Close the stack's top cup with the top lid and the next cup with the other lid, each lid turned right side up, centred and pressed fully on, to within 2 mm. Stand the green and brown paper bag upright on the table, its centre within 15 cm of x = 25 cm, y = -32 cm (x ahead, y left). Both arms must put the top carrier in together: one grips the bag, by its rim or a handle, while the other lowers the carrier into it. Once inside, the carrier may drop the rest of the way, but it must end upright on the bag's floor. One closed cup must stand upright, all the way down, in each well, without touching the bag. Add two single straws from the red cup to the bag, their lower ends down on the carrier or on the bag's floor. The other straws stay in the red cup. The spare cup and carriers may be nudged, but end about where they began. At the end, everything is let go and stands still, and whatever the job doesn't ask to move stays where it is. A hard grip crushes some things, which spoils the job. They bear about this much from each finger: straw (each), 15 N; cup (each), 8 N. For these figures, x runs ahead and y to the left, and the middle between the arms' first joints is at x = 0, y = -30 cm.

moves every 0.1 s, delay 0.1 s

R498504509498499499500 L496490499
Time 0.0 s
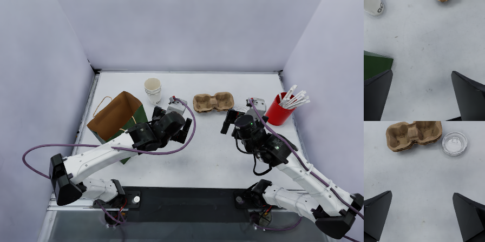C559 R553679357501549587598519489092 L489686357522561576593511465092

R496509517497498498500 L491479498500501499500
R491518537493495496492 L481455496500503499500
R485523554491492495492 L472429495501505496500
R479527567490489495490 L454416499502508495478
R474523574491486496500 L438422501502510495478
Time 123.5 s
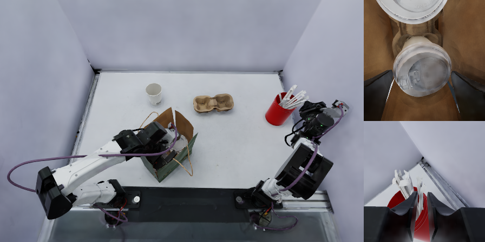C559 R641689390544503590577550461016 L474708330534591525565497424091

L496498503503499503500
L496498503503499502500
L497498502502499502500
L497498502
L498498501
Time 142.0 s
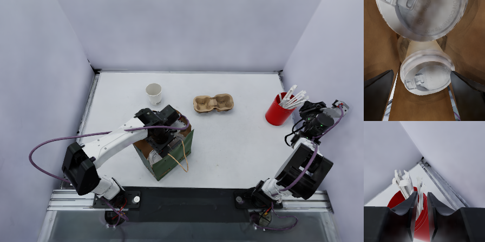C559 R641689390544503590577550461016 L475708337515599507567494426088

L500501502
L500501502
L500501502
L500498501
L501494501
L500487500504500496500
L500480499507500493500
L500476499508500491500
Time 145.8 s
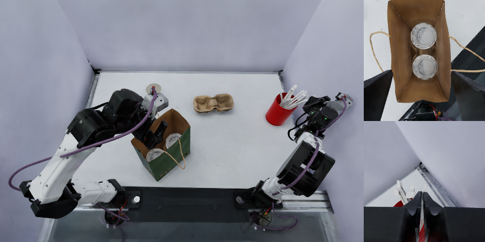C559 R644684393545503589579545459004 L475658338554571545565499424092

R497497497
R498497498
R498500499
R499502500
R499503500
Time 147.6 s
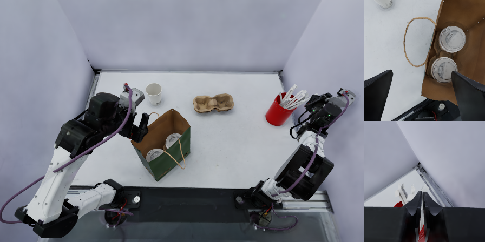C559 R644676393544503590582538458004 L455662347537563568588500452092

R493421500494500479500 L421519544514459496500
R485424502492500478500 L427525540509464498500
R480423504491501480500 L443518530508473499500
R482421502491503482500 L455509522508480499500
R480425503491502487500 L476498516508489500500
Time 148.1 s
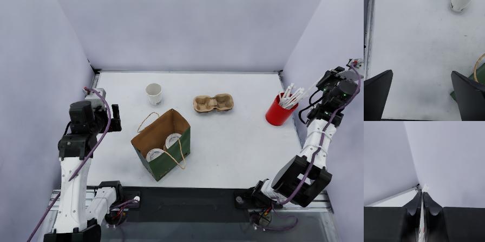C559 R639642395540492591591513461004 L424675359496557582600500504092

R476432506492501491500 L489493511507495500500
R454462520491494497500 L497491508506499500500
R434486532490489501500 L499493506504500500500
R415501535489484503500 L500494504503500500500
R408499531491482503500 L500495504
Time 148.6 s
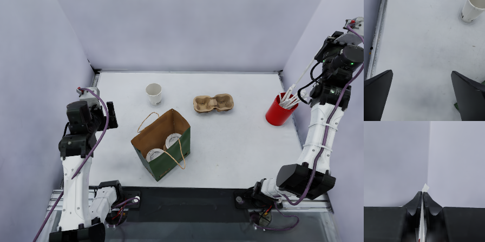C559 R617613402527488596596502473004 L420675362491553584599500511092

R406493520494483502500 L500496503
R405488512497483501500 L501497502
R402488502497483501500 L501498501
R402489496497483501500
R403492489496483501500
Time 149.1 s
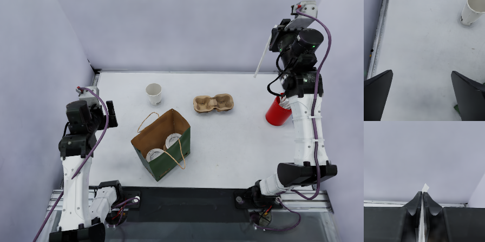C559 R573608409494492600600502506004 L420674363491551585599500511092

R404493484496483501500
R406497476495483500500
R406498469495483500500
R410502460495483500500
R412502454495483499500
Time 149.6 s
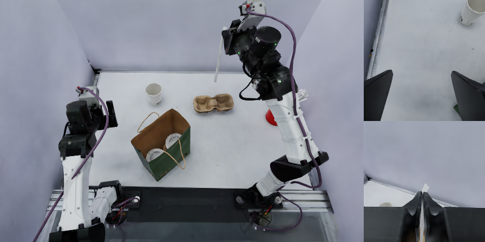C559 R528604398463494593593503537004 L420674363491551585599500511092

R418505448495484499500
R421503445495484499500
R432507445495486498500
R442508446495488498500
R452510447495490497500
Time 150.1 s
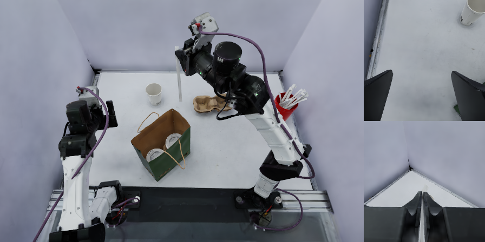C559 R492603373437498577577502563004 L420674363491551585599500511092

R456508447495490498500
R465506457496493499500
R472507467496495499500
R486508486496499498500
R495506497497502499500
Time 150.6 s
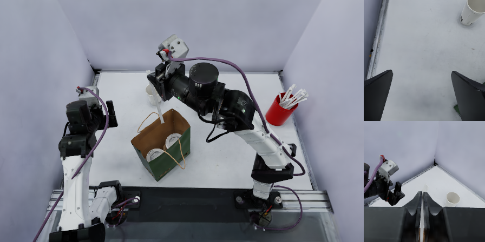C559 R475605352424501565565501576004 L420674363491551585599500511092

R500505504497504500500
R502505505497504500500
R502504504498503500500
R501504504498503500500
R501503503498502501500
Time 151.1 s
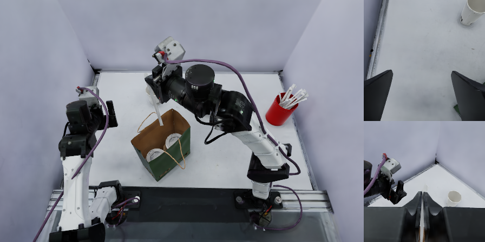C559 R474605351425503566566501575004 L420674363491551585599500511092

R500503503
R500502502
R502496500
R502495499
R502495499
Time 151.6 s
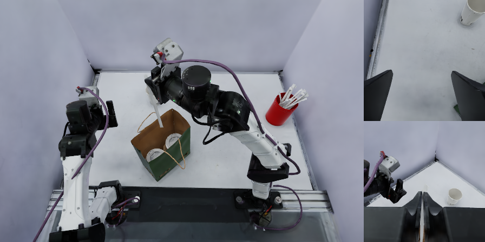C559 R474608352426505567567502574004 L420674363491551585599500511092

R502495500
R502494499
R502494499
R502494499
R498506501499500498500
R493519503497500495500
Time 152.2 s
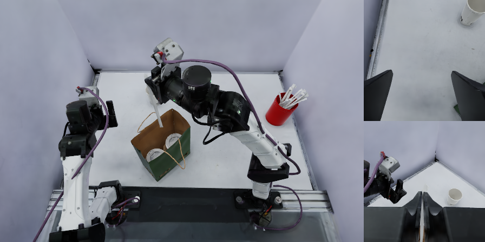C559 R474607352426504567567503574004 L420674363491551585599500511092

R485542506493501489500
R479564510490501484500
R482579507490501484500
R488589504491501485500
R498583499494501491500
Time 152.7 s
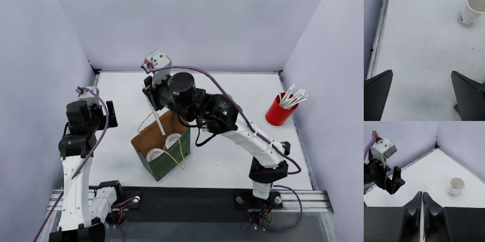C559 R470626353428521566567499574004 L420674363491551585599500511092

R505557495498501502500
R503538497500501507500
R498533499500501508500
R492535503500501506500
R490544504499501503500
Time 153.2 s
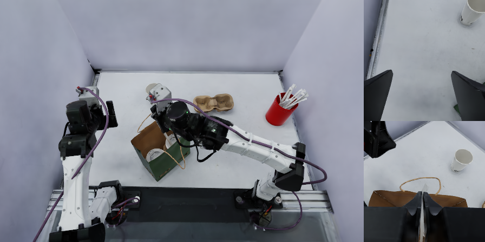C559 R473654351430531565567498574004 L420674363491551585599500511092

R490544505498501500500
R491538505498501500500
R491531505498500501500
R490534506497500500500
R491533506497500498500
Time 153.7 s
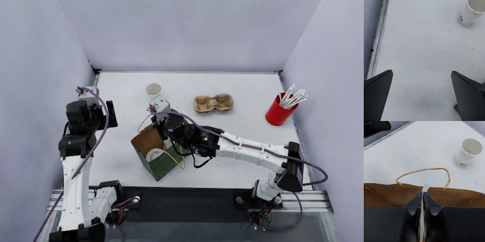C559 R471669352431532565568499573004 L420674363491551585599500511092

R491531506497500498500
R491526504497499497500
R493523503497499497500
R494519503497499497524
R495517502498499497524
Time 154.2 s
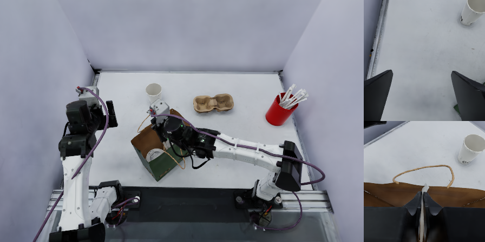C559 R470673353431532565569500573007 L420674363491551585599500511092

R495518502498499497518
R495518502498499496500
R496518501498499496500
R498513501498499497500
R500506499
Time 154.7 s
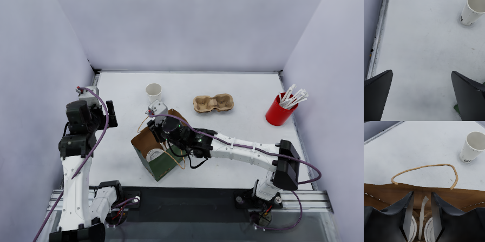C559 R469677354432535564568500573027 L420674363491551585599500511092

R503490497
R506478495
R512460495500502500500
R518441496501503501500
R535441521503514503500
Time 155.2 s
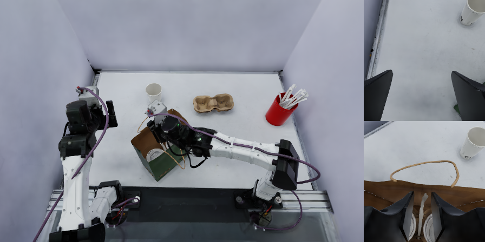C559 R470675353432537563568499573027 L420674363491551585599500511092

R554454544504524503500
R576474568504535501500
R586484581504542500500
R593488577505544501500
R597490571506544501500
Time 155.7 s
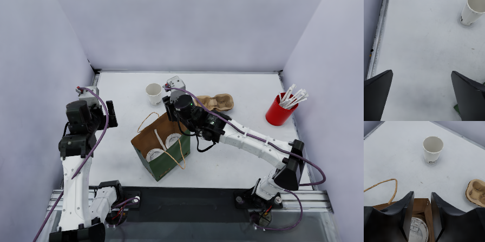C559 R489664374454533582587499549027 L420674363491551585599500511092

R602493561507545500500
R606493555507545500500
R610492546508546500500
R613492539509546499500
R615497529508547498500
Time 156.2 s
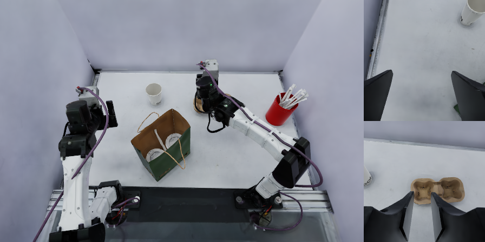C559 R528667399505530595600496496027 L420674363491551585599500511092

R616500521508547497500
R616503511507547495500
R614508504506547494500
R605512495504544493500
R595513489502541492500
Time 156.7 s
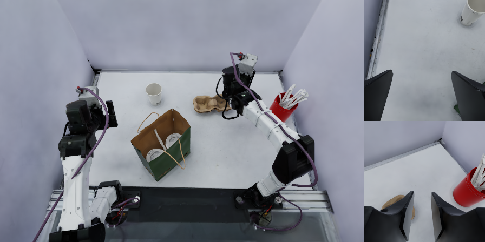C559 R572670408557523579582494443027 L420674363491551585599500511092

R583513484501536492500
R574511482501533492500
R556515484498524493500
R540518488496517494500
R523517492495510496500
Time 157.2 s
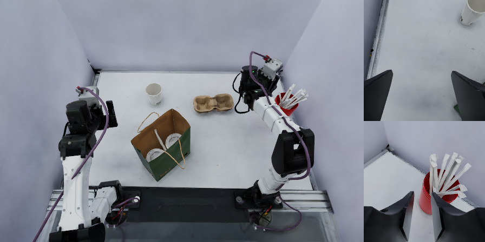C559 R602676404584518551554489416027 L420674363491551585599500511092

R514514494494506496500
R508507494495504497500
R506503494496504497500
R505500494497503497500
R504500494497503497500
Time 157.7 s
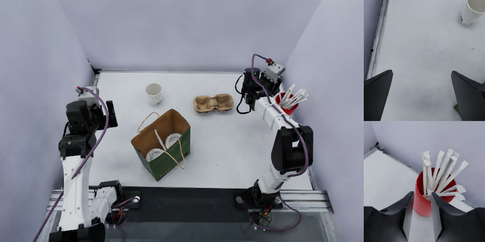C559 R606681404586519548550487415027 L420674363491551585599500511092

R504500494497503497500
R504500494496503497500
R504500494497503497500
R503500495497502497500
R502501496497502498500
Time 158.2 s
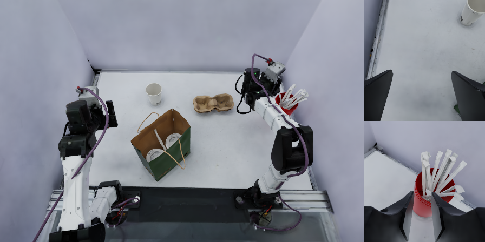C559 R606681404587518546549486414027 L420674363491551585599500511092

R501501497
hold
hold
hold
hold
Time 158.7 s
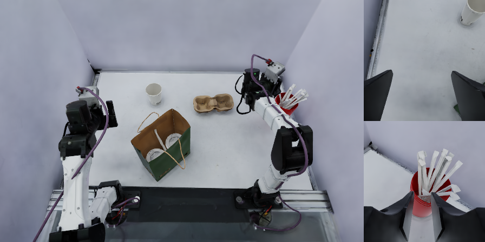C559 R607681403588518544547483414027 L420674363491551585599500511092

hold
R499499501
R499498501
R499498502
R501500502500499500500
R502502502
R506507502497500500500
R511513503494500500500
